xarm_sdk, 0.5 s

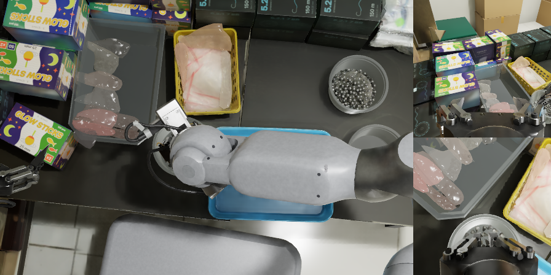R 371 97 40, 23 23 -95, 71 -71 0, 13. L 292 328 269, 77 -21 -60, -27 -96 -1, 88. Camera 157 -4 1268, 18 3 -98, 17 -98 0
right.set_servo_cartesian([371.5, 97.5, 40.2, 179.8, -19.0, 45.0])
right.set_gripper_position(129)
left.set_servo_cartesian([291.6, 327.8, 268.8, -179.2, -53.2, -16.3])
left.set_gripper_position(850)

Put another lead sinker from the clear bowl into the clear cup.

right.set_servo_cartesian([378.4, 101.8, 25.4, 179.7, -19.1, 45.1])
right.set_gripper_position(124)
